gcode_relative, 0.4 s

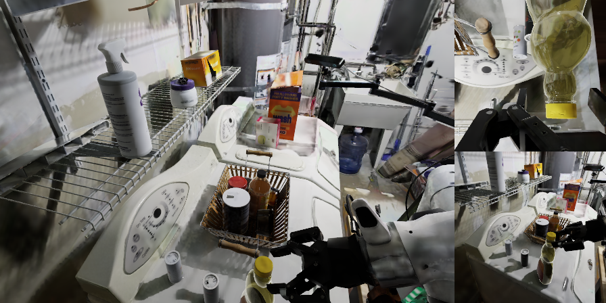R 403 275 223, 84 5 -54, -6 100 0, 65. Camera 412 538 650, 24 -80 -54, -96 -29 0

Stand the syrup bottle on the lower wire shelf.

G91 G1 X5.8 Y0.5 Z-4.4 A0.0 B0.0 C0.0 S66.1
